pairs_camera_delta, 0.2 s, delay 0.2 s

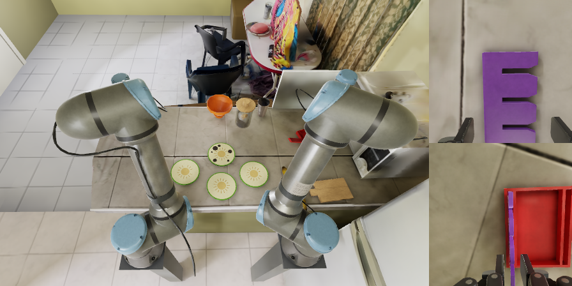R 533 -95 1185, 2 56 83, -94 29 -18, 21. L -400 -83 1225, -2 57 82, 100 -6 6, 79. Camera 997, 1 -57 -82

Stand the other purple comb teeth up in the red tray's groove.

R: position x=+0 y=-1 z=-1 grip=-1 | L: position x=+0 y=+3 z=+5 rotation rx=+0.1 ry=+0.0 rz=+0.0 grip=-7
